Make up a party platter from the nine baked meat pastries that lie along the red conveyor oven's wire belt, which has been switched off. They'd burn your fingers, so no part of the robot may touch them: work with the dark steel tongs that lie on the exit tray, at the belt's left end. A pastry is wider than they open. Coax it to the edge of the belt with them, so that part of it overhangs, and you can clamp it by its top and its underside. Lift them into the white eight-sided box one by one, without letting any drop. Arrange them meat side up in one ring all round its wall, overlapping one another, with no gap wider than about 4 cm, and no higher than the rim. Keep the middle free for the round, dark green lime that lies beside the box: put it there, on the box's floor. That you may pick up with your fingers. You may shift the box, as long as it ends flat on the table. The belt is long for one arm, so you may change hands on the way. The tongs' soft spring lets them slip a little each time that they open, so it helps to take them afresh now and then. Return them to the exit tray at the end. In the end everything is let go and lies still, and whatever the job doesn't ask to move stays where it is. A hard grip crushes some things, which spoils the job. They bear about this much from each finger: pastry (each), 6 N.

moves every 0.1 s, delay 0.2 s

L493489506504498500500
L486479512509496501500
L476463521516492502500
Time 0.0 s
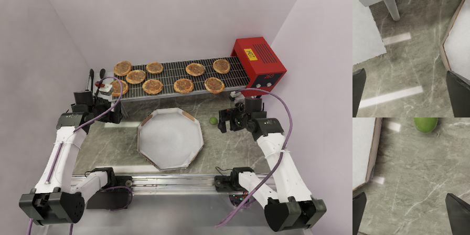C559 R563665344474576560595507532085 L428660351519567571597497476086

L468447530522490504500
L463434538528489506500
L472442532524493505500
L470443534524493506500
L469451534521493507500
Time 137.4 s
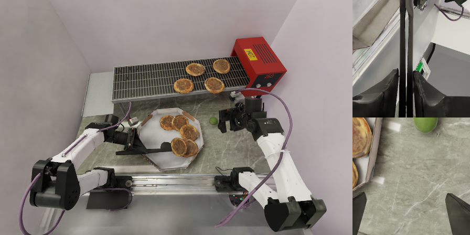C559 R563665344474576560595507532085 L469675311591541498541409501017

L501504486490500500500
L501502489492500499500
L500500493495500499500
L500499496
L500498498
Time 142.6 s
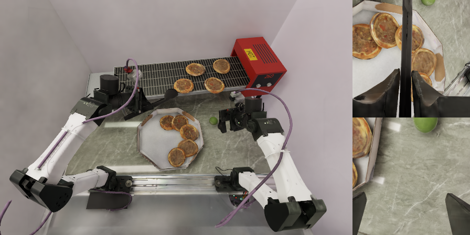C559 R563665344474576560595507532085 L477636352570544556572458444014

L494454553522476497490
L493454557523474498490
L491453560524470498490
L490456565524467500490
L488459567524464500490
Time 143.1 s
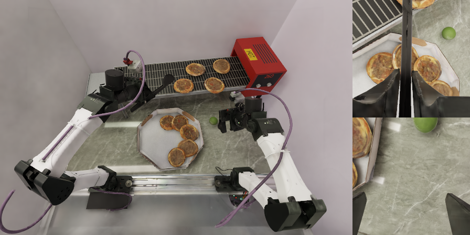C559 R563665344474576560595507532085 L478633363558539571581466453014

L483466565522463502490
L480470561522462504490
L478477554520462507490
L477482548519463509490
L475489543516464512490
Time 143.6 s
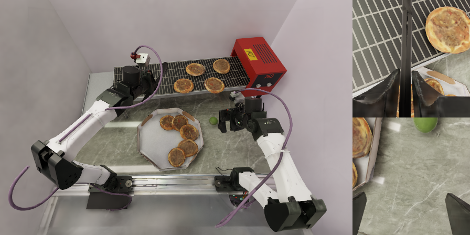C559 R563665344474576560595507532085 L478636380532536588594480474014

L473492540514465513490
L475483532514471509490
L477483525514476506490
L480481519514481503490
L483483517514483501490
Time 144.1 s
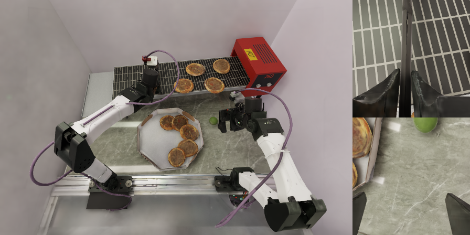C559 R563665344474576560595507532085 L475646390502537593600499498014

L485490515512485502490
L486494512510486502490
L487495510509488502490
L488492509509489501490
L488491509510490500490
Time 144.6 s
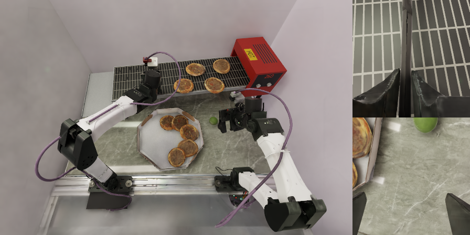C559 R563665344474576560595507532085 L474649392496534594600501504014

L489492509509490500490
L489494508509490500490
L489493509509490500490
L488490508509490500490
L489487508509490500490
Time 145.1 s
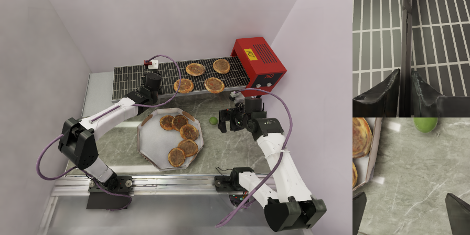C559 R563665344474576560595507532085 L473652392496533594600501504014

L489484509509490500490
L488484509509490500490
L488485508509490500490
L488485508509490500490
L489486507508490500490
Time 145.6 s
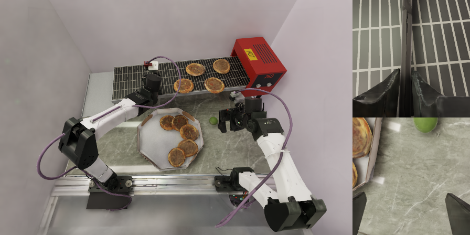C559 R563665344474576560595507532085 L473652392496532595600500504014

L490489505506492500490
L492492503504493501490
L494494502503495501490
L496496501501497500490
L498498500
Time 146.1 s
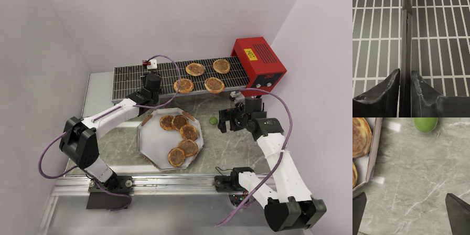C559 R563665344474576560595507532085 L471649394489526596599500512015

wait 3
L501506500
L501514500
L501516500
L501519500
L501518500
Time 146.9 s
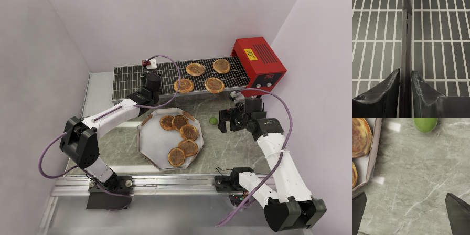C559 R563665344474576560595507532085 L470650394487525596599500513015

L501515500
L501513500
L501513500
L501511500500501499540
L501509500500501500540
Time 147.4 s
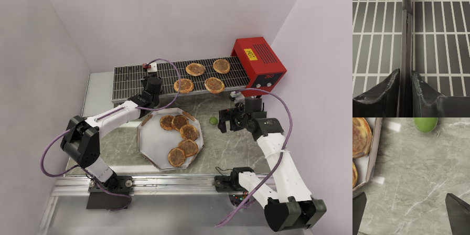C559 R563665344474576560595507532085 L470654394487526596599501513016

L501507500500501500540
L501508500499501500531
L500510499498501500527
L500510499498501501516
L500510499
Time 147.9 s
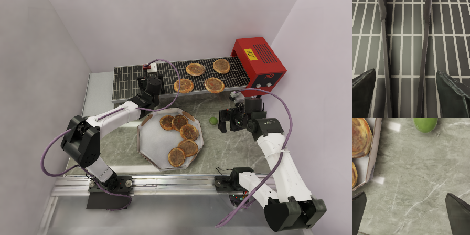C559 R563665344474576560595507532085 L471654395487524596599500513081

L500508499
L501504500
L501488500
L501473500
L500458500
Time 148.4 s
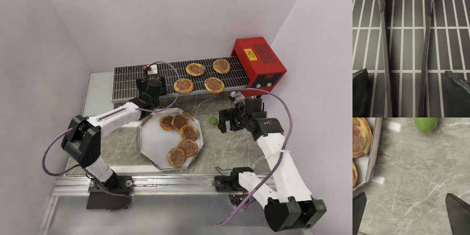C559 R563665344474576560595507532085 L471656394488526596599501513081

L499443500
L497452498
R493496507502499498500 L485462487497504499500
R485492514503498497500 L473471478493508500500
R480488520505498496500 L466469472492510499500
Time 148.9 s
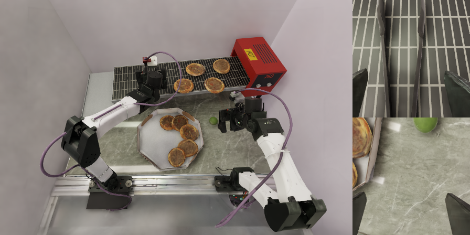C559 R563665344474576560595507532085 L472646395489526596599500511081

R475480528508500495500 L459471469492511498500
R474474534511502495500 L461481465491512499500
R472471537512502495500 L464495462489514500500
R481476531510504496500 L475505469489512501500
R481476530511505497500 L477509468489511501500
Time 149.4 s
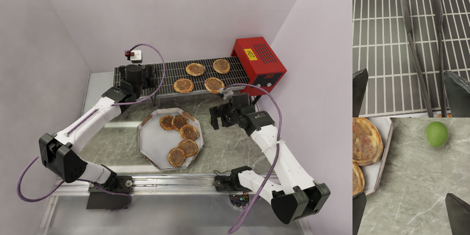C559 R551662350474576560592500540085 L458635386500533595600496501081

R478475529511506497500 L478509466490510501500
R470472532513505498500 L472510460490510500500
R476475528511505499500 L476503466493508500500
R476476527512506500500 L476501466495507499500
R475474527512507500500 L477504466496507500500
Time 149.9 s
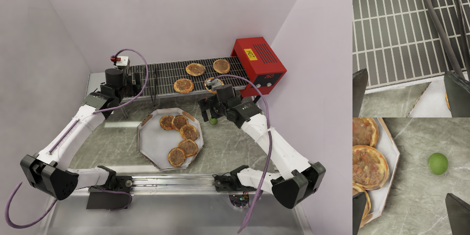C559 R540656359477571566591492540085 L447638375508543590600495493081

R466471529513506500500 L472511462495506500500
R473475525512506501500 L477507468496504501500
R474476524512507502500 L479503470498503501500
R474475524512508502500 L478504472499501502500
R465471527513508503500 L471509469499499503500
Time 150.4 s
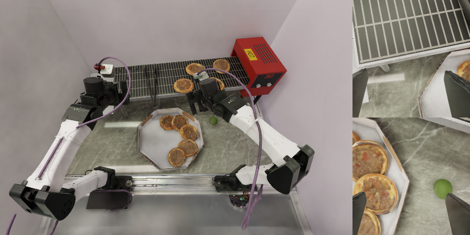C559 R530652365480566573592487538085 L438639364512544589599494490081

R471475523512507503500 L476507474500499503500
R472477522511508504500 L482503479501499503500
R472476522511509504500 L487502484501499503500
R464472525513509505500 L485504485501498504500
R470477520511508505500 L487503487501498503500
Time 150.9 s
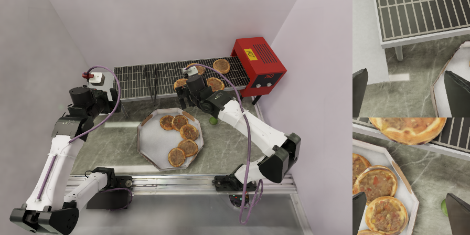C559 R518646372482559579593484533085 L429641356508543590600496494081

R471480519511508505500 L491501490
R470478520511509506500 L496500494
R463475523512509507500 L498501496
R469479518510508506500 L499501497
R470483518509508506500 L499501497
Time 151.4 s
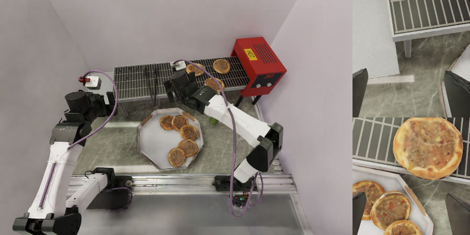C559 R503642378483550585595484528085 L426642354505542590600498496081

R470484519509509507500 L499500497
R463482523510509508500 L499500497
R470486518509508507500 L499500498
R470490518508507507500
R470491519508507508500
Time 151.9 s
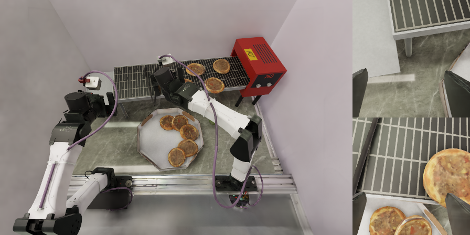C559 R489639385485543589597487523085 L426642353505543590600499495081

R463488523509507510500
R470491518507506508500
R475499516505505507496
R482502515504505506500
R484501517505505507500
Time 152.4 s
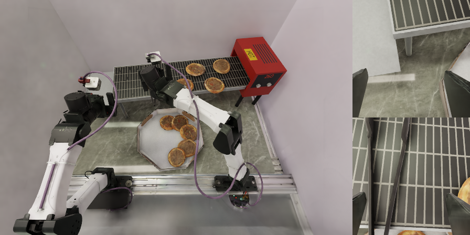C559 R477641391485538591598492519084 L426642353505543590600499495081

R485502516505504506500
R488501513504504506500
R492499511504504505500
R496496510504504505500
R498496509504504505500
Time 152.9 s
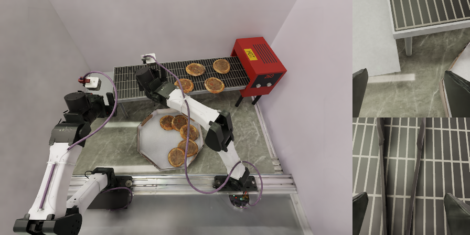C559 R472645396485536592598495518082 L426642353505543590600499495081

R499498509503503504500
R499501509503503504500
R499505509502503503500
R500506508502503502500
R501507507501503501500
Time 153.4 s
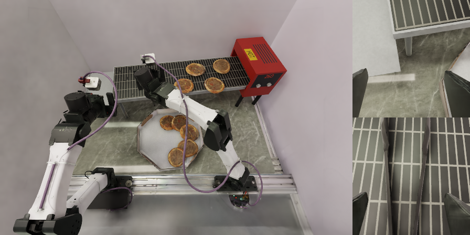C559 R470645397484534593598497518082 L426642353505543590600499495081

R502507506501503501500
R503506506501503501500
R503506506501503501500
R503507505500503500500
R504506505
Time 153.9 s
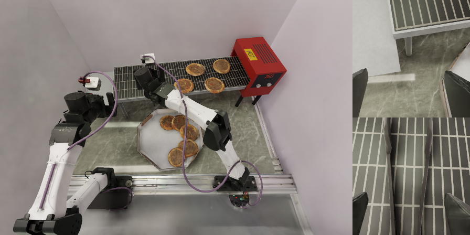C559 R470645397484533593598498518082 L426642353505543590600499495081

R504505504
R503501502
R502498501
R501497500
R500497499
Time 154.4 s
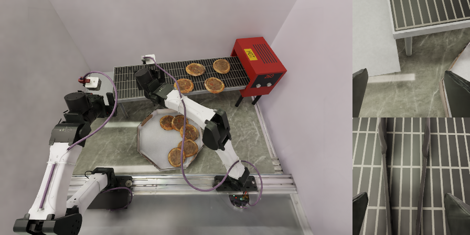C559 R470647399486533593599498515082 L426642353505543590600499495081

R499497499
R499497499
R499497499
R499497499
R499497499
R499498499
R499497499
R499498499
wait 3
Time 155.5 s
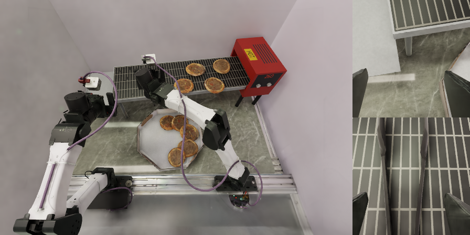C559 R471646399486533594599498515082 L426642353505543590600499495081

hold
R500504500500499500500
R500507500
R499510500500497500500
R498512499
R499510500501497501500
R498504500502497502500
R498498500502497502500
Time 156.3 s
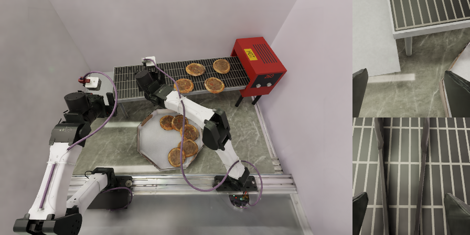C559 R471652399487535593599496515082 L426642353505543590600499495081

R499496500502497503500
R499496500502497503500
R499499499502497502500
R500500499502497502500
R500498499502497502500
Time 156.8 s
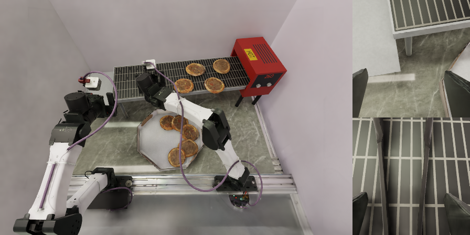C559 R470655399487535593599497515082 L426642353505543590600499495081

R500498499502497502500
R502501498501497501495
R502504497501497500495
R503506497
R504506496499498498500
